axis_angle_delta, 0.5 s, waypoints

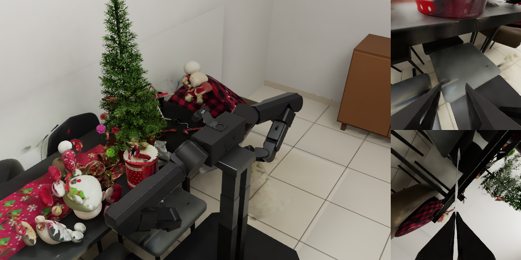R 171 -272 764, 96 18 -22, 6 64 77, 2. L 238 269 688, 78 -37 -50, -42 -91 1, 47. Base. Camera -712 1195 2069, 51 -65 -56, -78 -62 0

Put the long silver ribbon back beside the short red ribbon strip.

right position: 4.5 6.8 4.4; rotation: 0.72 -0.17 0.67 23.6; gripper: 0.0
left rotation: -0.76 0.24 0.61 0.1; gripper: 4.7
base: 0.0 0.0 0.0
